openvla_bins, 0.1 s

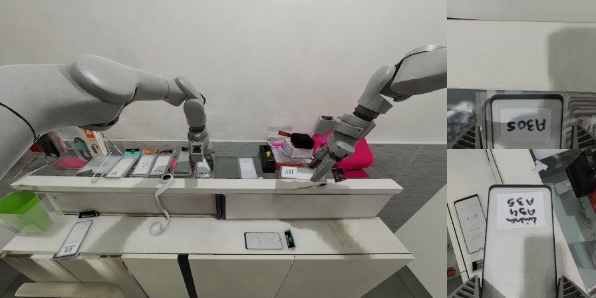R 340 86 616, -25 75 61, 35 -52 78, 70. L -99 99 780, 0 74 67, -100 2 -2, 81. Base. Camera 541, 1 -84 -55

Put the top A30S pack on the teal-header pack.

128 128 128 128 128 128 143 129 129 128 128 128 128 174 128 128 128
